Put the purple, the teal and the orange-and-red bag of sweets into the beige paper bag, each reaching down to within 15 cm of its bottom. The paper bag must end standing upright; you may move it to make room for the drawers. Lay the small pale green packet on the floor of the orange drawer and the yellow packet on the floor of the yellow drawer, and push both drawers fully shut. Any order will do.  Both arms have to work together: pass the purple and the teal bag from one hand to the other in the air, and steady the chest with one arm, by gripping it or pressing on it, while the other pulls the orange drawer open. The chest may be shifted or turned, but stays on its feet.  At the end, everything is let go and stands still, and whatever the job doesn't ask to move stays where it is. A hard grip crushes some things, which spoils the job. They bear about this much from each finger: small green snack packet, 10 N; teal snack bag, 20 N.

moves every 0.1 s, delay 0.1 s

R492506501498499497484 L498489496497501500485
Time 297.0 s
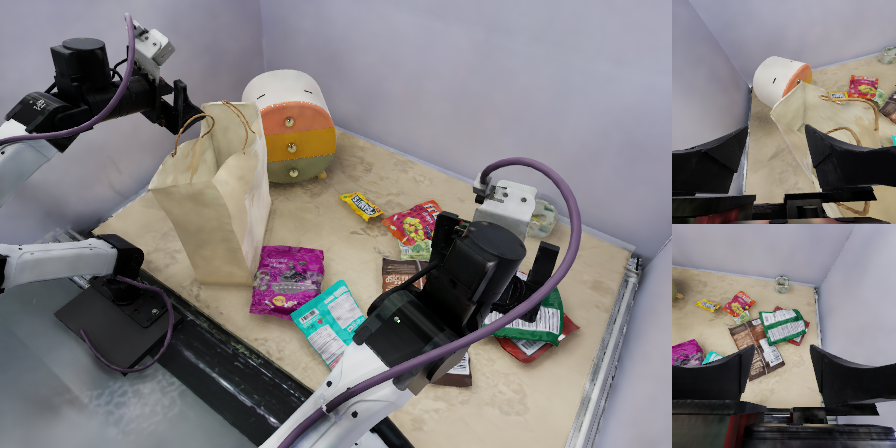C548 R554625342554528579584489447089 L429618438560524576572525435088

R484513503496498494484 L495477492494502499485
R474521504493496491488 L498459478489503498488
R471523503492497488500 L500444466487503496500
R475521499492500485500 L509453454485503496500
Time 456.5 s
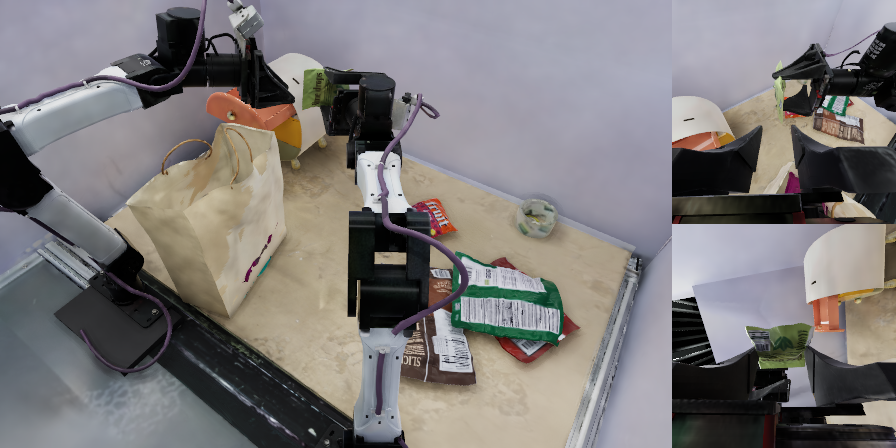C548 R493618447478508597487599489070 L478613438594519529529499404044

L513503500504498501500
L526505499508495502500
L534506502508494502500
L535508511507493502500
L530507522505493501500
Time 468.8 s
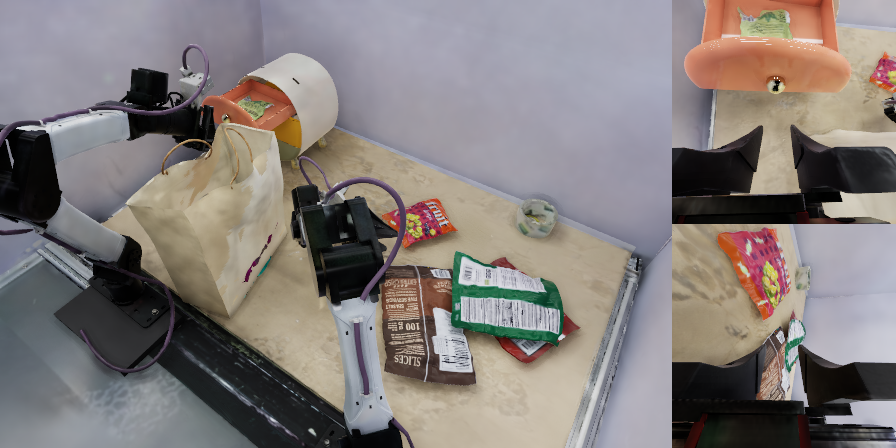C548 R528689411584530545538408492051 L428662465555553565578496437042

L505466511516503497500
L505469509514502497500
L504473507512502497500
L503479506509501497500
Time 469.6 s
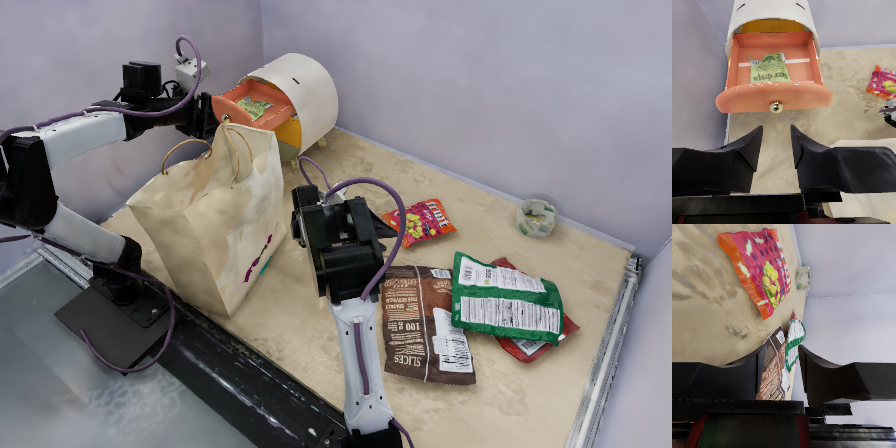C548 R528689411584530545538408492051 L430652468558541570576503435042

L499503500
L499503500
L499503500
L500503499
L500503499
L500503499
L499503500
L499503500
R499500507500502500500 L505504508
R498500513500505500500 L512505516498499500500
R497501520500507500500 L518504525
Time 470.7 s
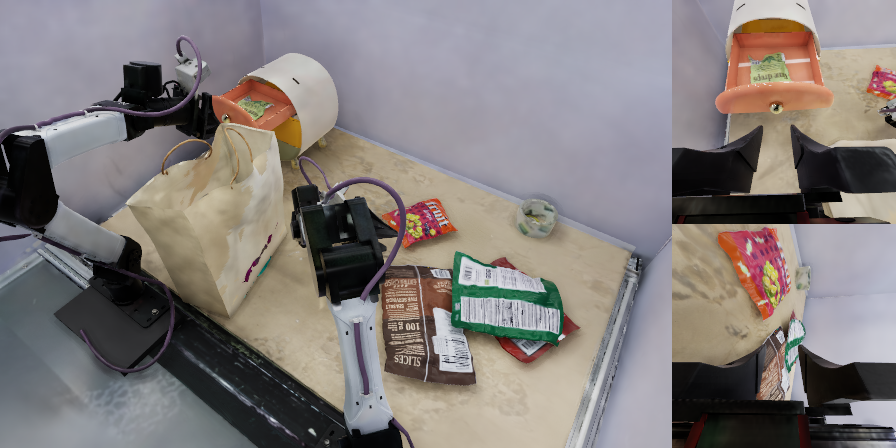C548 R528689412584531545538408493051 L431655469558544568575502434042

R497501522501509500500 L522495533502497499500
R505509512496506498500 L526484543506496498500
R511516503490503497500 L529479549507496497500
R517522498486500495500 L533479553507496497500
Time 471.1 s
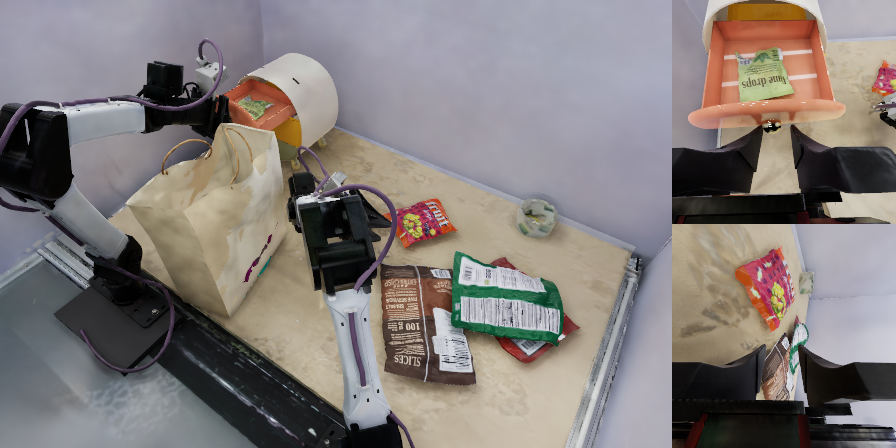C548 R526692419585533541539408493051 L438660477558548566575501433042

R519525501483498495500 L534479554507496497500
R519526504483496496500 L530479548507496497500
R516525506485495497500 L525480542506496497500
R510516507491496498500 L520480534506496496500
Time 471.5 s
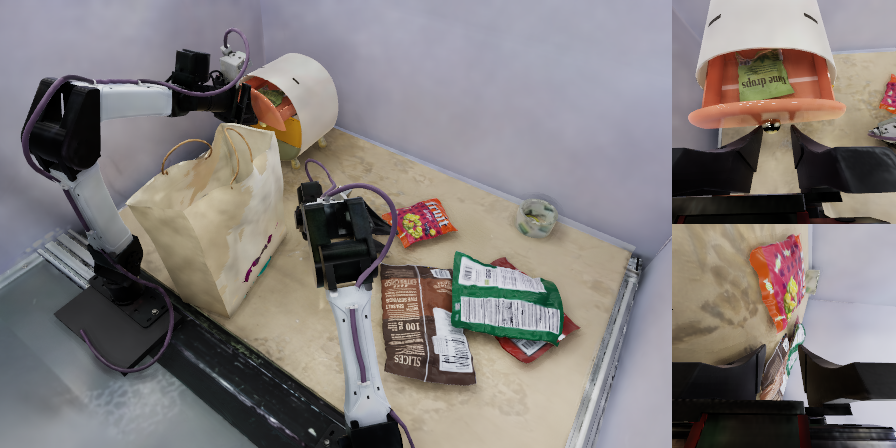C548 R531699419586535538535407509051 L448660491558548566575502434042

R506509505495498499500 L517480529506496496500
R510506506 L515481525505496496500
R517505508 L514481525505497497500
R524506510 L511481520505497497500
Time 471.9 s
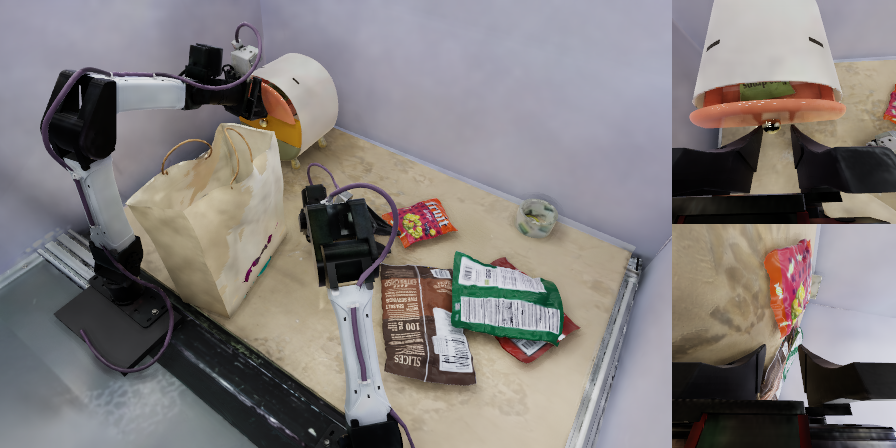C548 R532700420585536538533407514051 L452660497557547567575502434042

R528506511 L507482514505497497500
R527507512 L503483508504497497500
R525507512 L502484507504497497500
R516507510 L502484507504497497500
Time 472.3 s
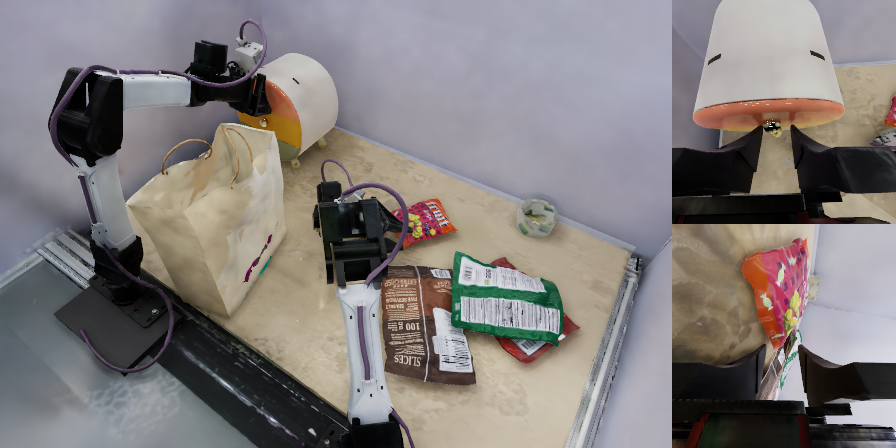C548 R541700422586536537533407514051 L453659499557546568575503434042

R509507508 L502484507504497497500
R504507505 L502484507504498497500
R502507504 L502485506504499498500
R502507504501499501460 L502489504503499498500
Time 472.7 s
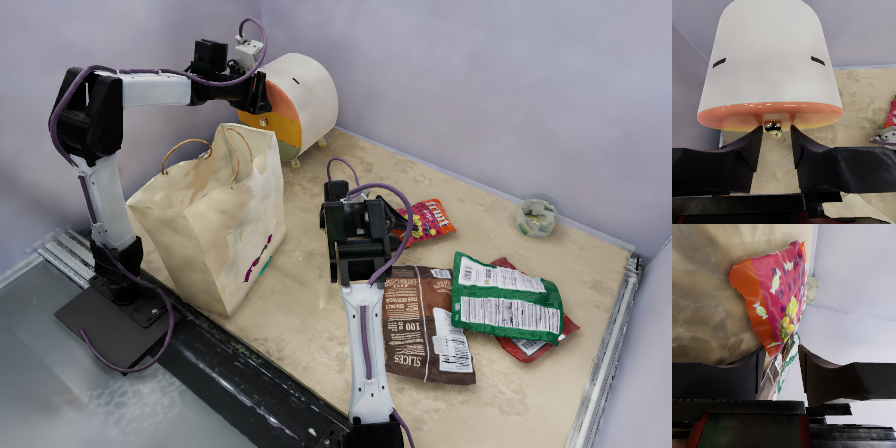C548 R542700423586536537533407515051 L454658500556545569577502436042

R502507503501499501460 L502491503503500499500
R502505502501500501460 L502493502
R502503501501500501485 L502494502
R502504500500500501489 L502494502
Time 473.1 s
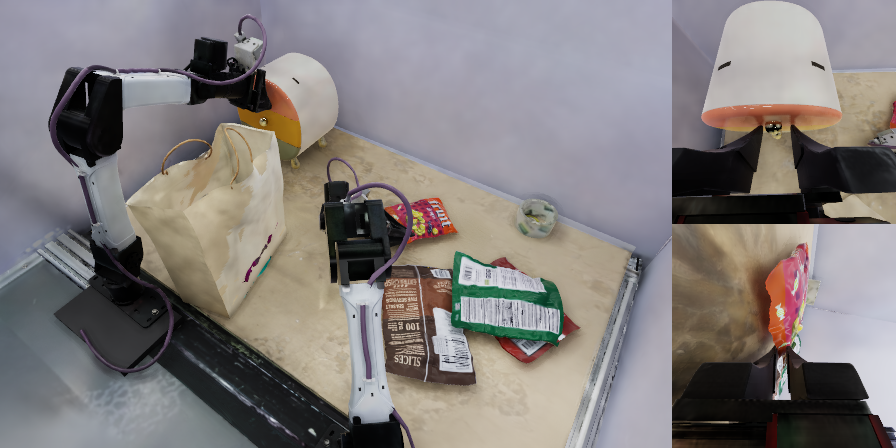C548 R542700424586534538532406513011 L454657500556544570577503437042

R501506500499499502491 L501495501
R501506500498499502491 L501497501
R500506499498499502491
R500505499
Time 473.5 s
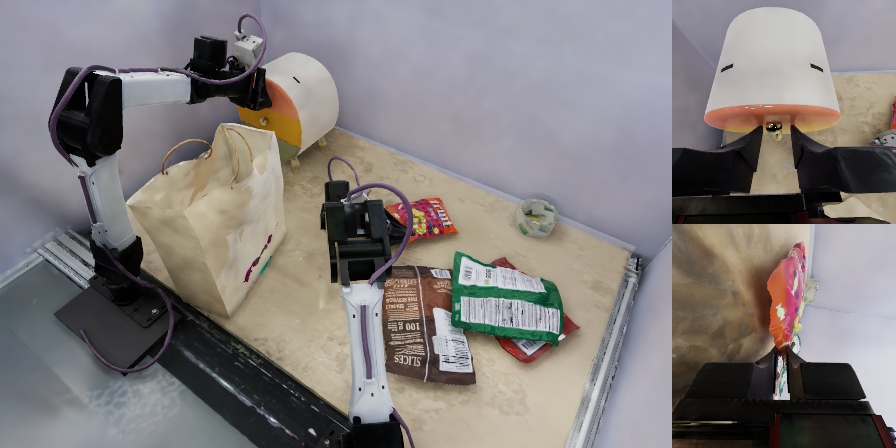C548 R543700424586534538532406512010 L454655501556543571577503437042

R500505499
R500505499
R500505499
R500505499
R500505499
R500505499
R500505499
R500505499
R500505499
R498494495
R497483490
R494469484
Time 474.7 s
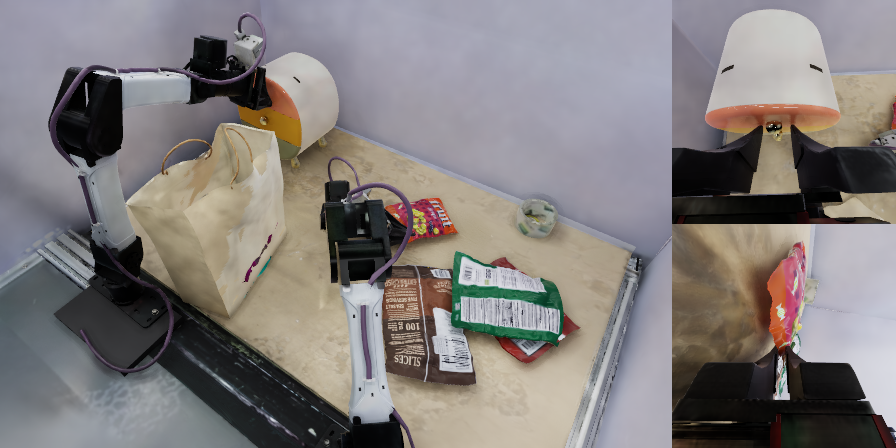C548 R543700424586535538532406512010 L454655501556543571577504437042

R492455479
R490443475
R489433475502502496492
R488425484504493494492
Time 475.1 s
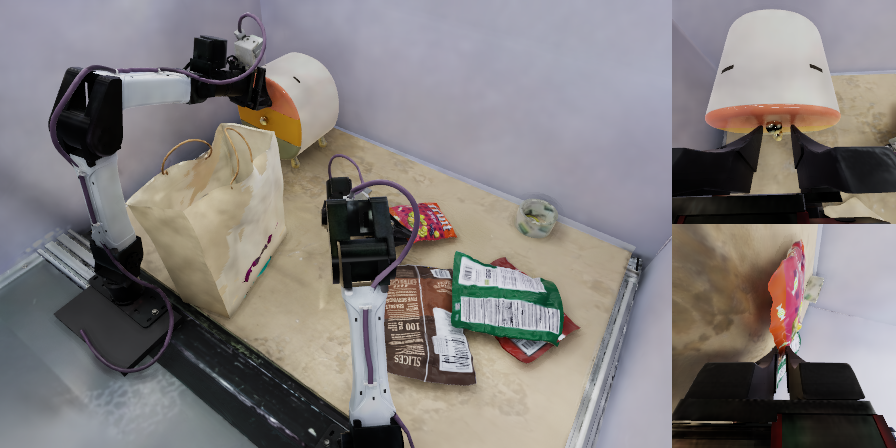C548 R542695418582544537539410520009 L454655501556543571577504437042

R485420493507483493493
R480408503510471492493
R476395516515462493493
R474384525520458494493
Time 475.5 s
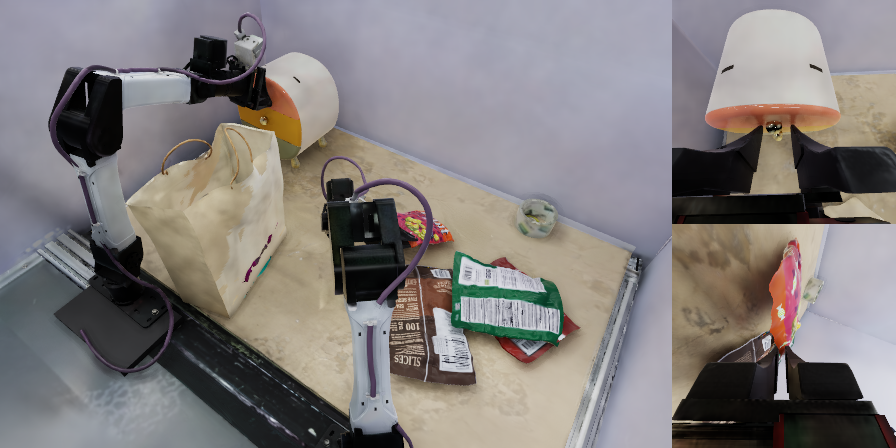C548 R539688411569552550536415538008 L454655501556543571577504437042

R474377528523456495493
R476376527523456495493
R477381523522456495493
R482388518520458495493
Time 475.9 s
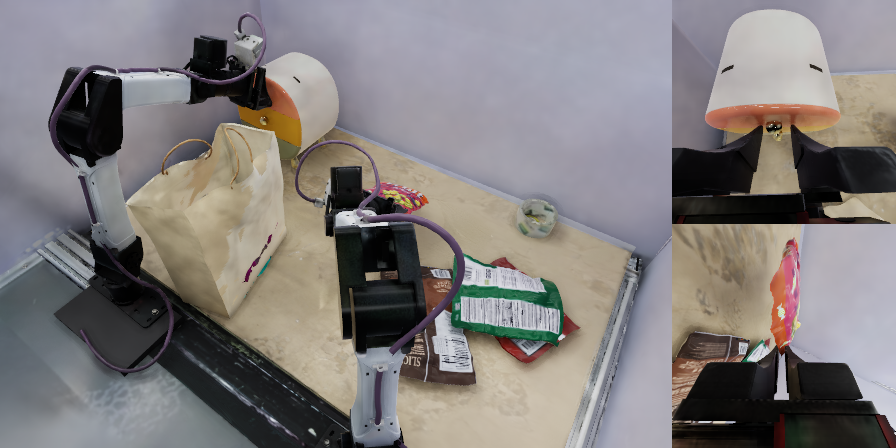C548 R531666417535550579523414545008 L454655501556543571577504437042

R481394514518459495493
R481407510516465494494
R482413509516471494494
R486421509517481494494
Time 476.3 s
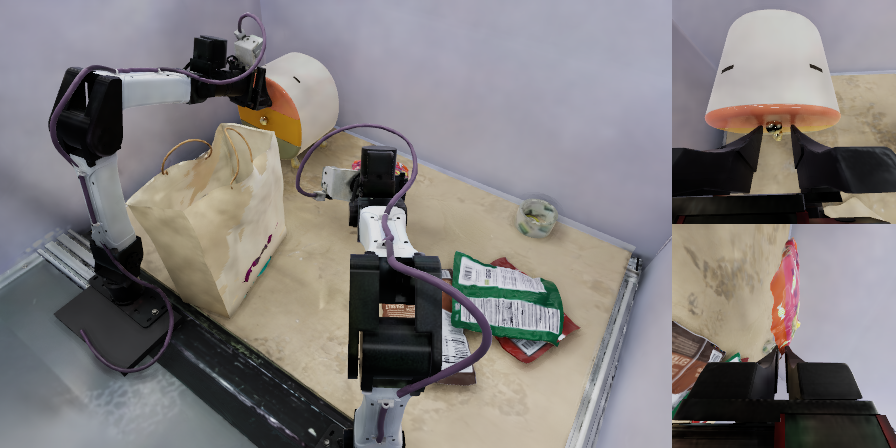C548 R527654419502550587510414549008 L454655501556543571577504437042

R491428507518490493494
R497433506519497493494
R502434505519501492494
R505432506520504492494
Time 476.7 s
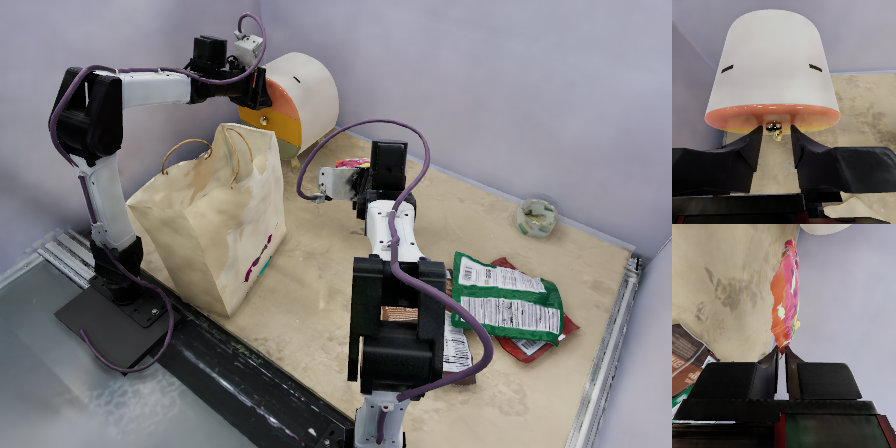C548 R523653419489551585506415552008 L454655501556543571577503436042

R507431506521505492494
R508433506520505493494
R509444505518506494494
R508463505513506495494
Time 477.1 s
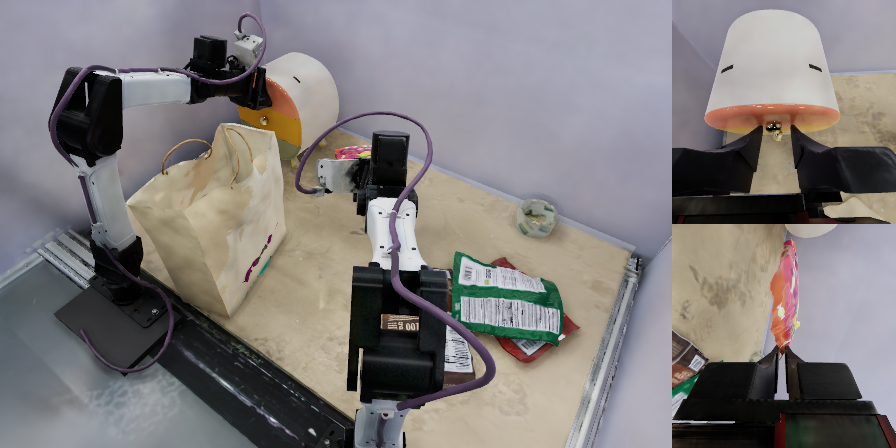C548 R524640419491542591502409542008 L454655501556543571577503436042

R506484506508505497494
R503499505503503498494
R501505504
R500508503
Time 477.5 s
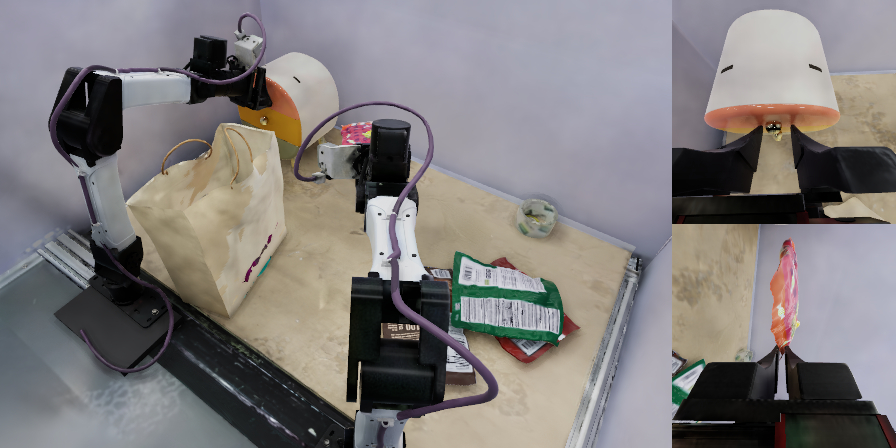C548 R526633420496534594501406534008 L454655501557543571577503436042

R499511502
R499513502497499501494
R499513501496499501494
R499512500497499501494
